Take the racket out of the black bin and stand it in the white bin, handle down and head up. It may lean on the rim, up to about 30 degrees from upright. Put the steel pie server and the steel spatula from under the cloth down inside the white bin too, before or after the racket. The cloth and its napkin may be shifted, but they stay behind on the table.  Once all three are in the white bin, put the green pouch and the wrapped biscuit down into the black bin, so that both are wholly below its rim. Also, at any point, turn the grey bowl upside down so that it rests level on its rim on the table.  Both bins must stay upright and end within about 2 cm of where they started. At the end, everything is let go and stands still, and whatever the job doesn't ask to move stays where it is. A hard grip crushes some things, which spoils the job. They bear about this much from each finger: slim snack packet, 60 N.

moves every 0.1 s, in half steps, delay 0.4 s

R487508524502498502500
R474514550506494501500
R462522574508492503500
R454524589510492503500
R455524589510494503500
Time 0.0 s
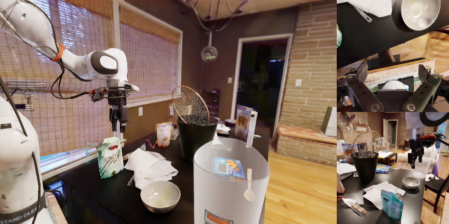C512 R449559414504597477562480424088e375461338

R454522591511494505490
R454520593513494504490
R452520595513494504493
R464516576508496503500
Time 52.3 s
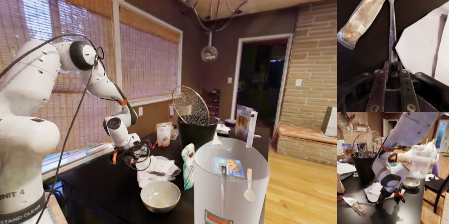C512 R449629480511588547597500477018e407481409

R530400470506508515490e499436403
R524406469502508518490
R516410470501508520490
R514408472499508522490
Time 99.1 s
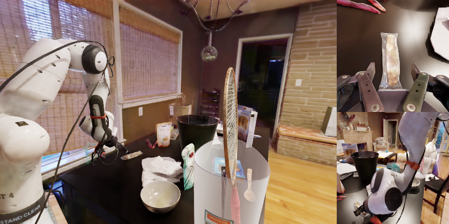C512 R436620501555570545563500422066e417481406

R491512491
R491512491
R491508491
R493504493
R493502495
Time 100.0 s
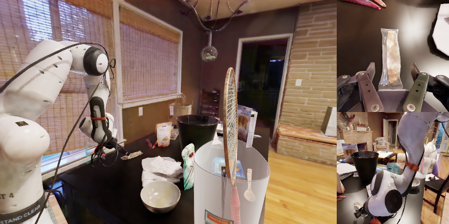C512 R435622501555571545563500423066e417482407

R502496498
R502496498
R502496498
R502496498
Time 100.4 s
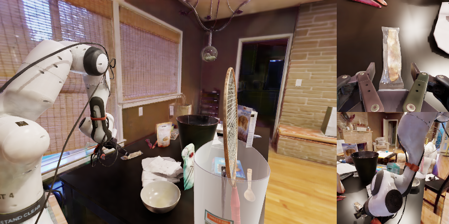C512 R434622501554571545564500423066e417482407

R502496498
R502496500
R502496500
R502496498
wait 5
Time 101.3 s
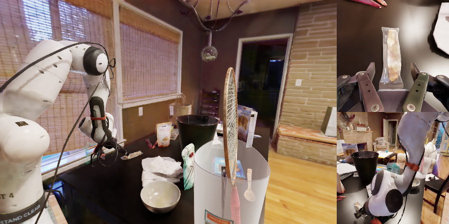C512 R434622501554571545564500423066e417482407

R500510502502500500495
R501518504502500500495
R501530504502500500495
R503544504
R505550505
R507552507
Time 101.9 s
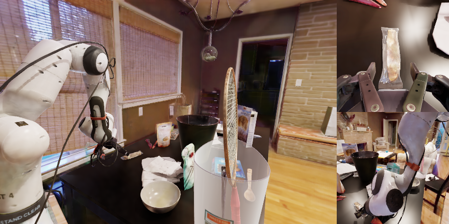C512 R434622500554571545564500423062e417481407

R510540513
R510528517
R512520516
R512514516501502494500
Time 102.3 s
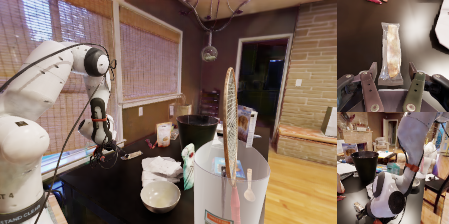C512 R433625499553572546565501424059e418483408

R512514515501502494460
R510514515501502496460
R506514513499502496460
R503512510500502498460
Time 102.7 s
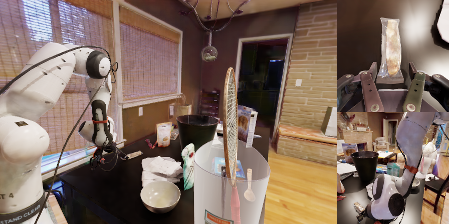C512 R433628499552572546565501424059e419485409

R501508506500500498463
R498502502500500498472
R496502499500500500474
R498502498500500500474
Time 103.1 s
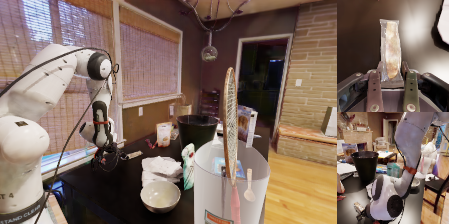C512 R435629501554571546564501423033e419486410

R497502496500500500474
R497502496
R497502496
R497502496
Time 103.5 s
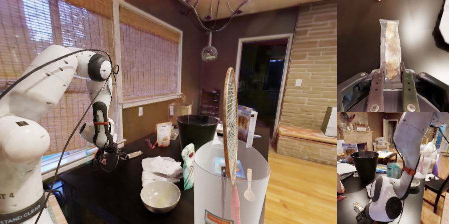C512 R435629501555570546564500423026e419487411

R497502496
R499480496
R501456496496498501490
R509422491492494499490
R516388484485488496490
R529360474479482495490
R541346462473476492490
R548346453471474492490
R549352447471474492490
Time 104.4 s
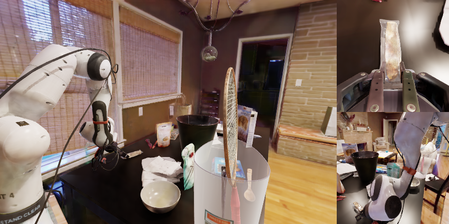C512 R435627502554571545565499424026e418485409

R545362445473474492490
R541372448475474491490
R538380451477474493490
R538388454477474495490
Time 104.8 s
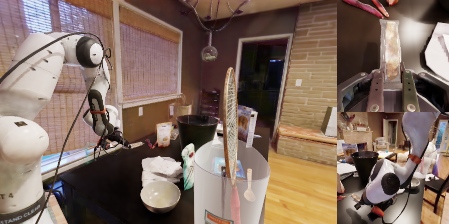C512 R440609501552574542572488432026e415475399

R539396458479476497490
R539400462479476497490
R540408468482474498490
R541414474484474498490
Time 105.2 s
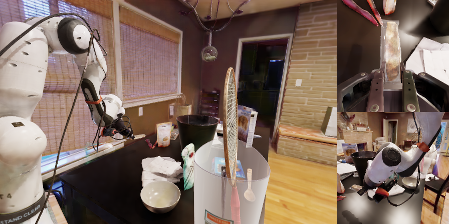C512 R446592497550577539579478443026e411467387

R544424480486474500490
R546430486486474500490
R552440493486472502490
R555444501488472504490
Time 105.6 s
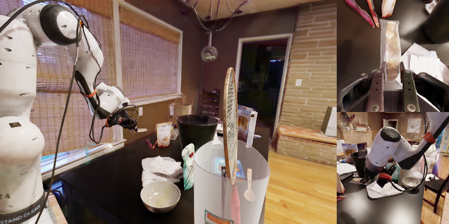C512 R452580495547581536584472454026e408463379

R563450516490470503490
R570454527490468503490
R574464536493470505490
R570476541493472505490
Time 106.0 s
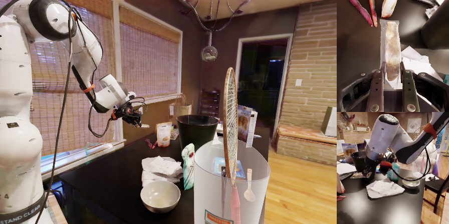C512 R458572494542584534589470466026e407461375

R562486540495476505490
R547492534494480503490
R538492529494484503490
R532490526496486503490
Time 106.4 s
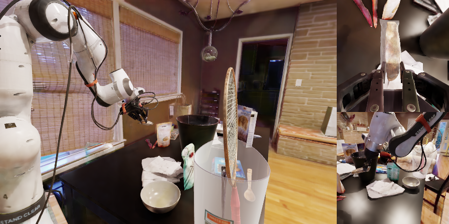C512 R468567497534587535594471481026e409462376

R527488523496488503490
R527488519496490503490
R524488517496490503490
R524486517498490502490
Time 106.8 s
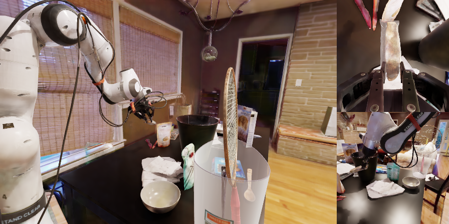C512 R473567501530589535595472488026e413464379

R524486515498490502490
R520486511498492502490
R515486508498494502490
R511486507
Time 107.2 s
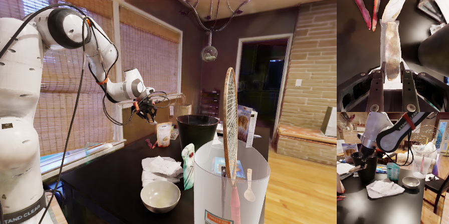C512 R476568503528589535596473492026e416465382

R509486505
R506486503
R506486501
R506486501
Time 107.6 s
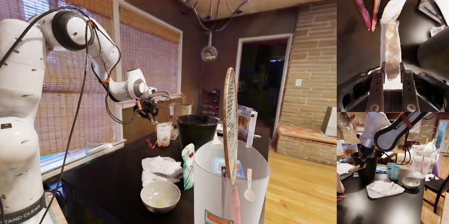C512 R478568505527590535596474494026e417466383

R506490499
R502496498
hold
hold
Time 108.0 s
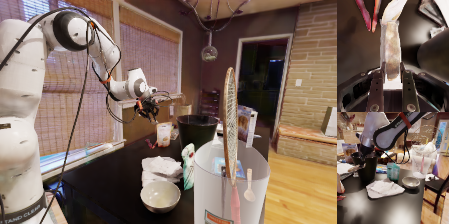C512 R478567505526590535596474495026e418466383

hold
hold
hold
hold
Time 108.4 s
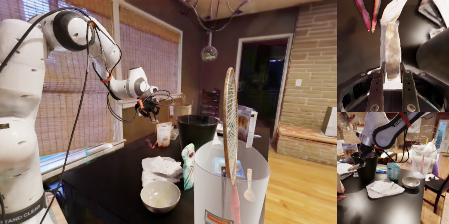C512 R479566505526590535597474496026e418466382

R521482493499496496490
R545462488497490492490
R576436482494484489490
R598416479494480485490
R614404477494474483490
R620400478494472483490
R611414483494472485490
R599428489494474487490
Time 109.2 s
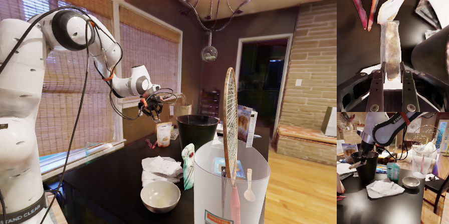C512 R485562504526590535596471502026e419466381

R588442496494474487490
R565462505497480490490
R570470509497480492490
R578476512497478492490
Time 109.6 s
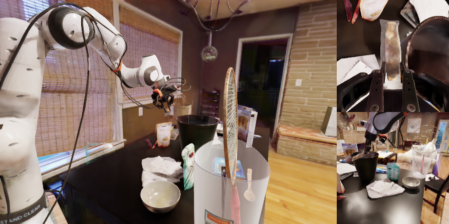C512 R503548499530589536592463515026e420466379

R590472510497474490490
R574480510497480492490
R579490514497476490490
R583498519495472491490
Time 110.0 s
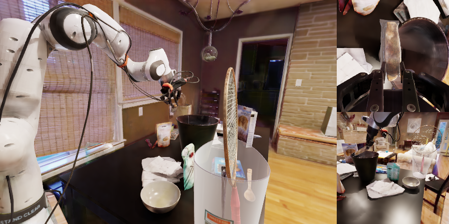C512 R513541497531588537587459526026e423467379

R584502521495472491490
R590522524490468489490
R591538528488464487490
R579542530490468489490
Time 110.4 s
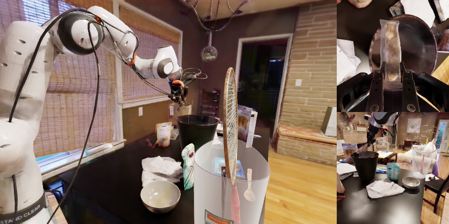C512 R524538496531587538581455537026e429470380

R573558533488468487490
R569568533486468488490
R563572532486470486490e567578533
R557580533484470486490e561582536
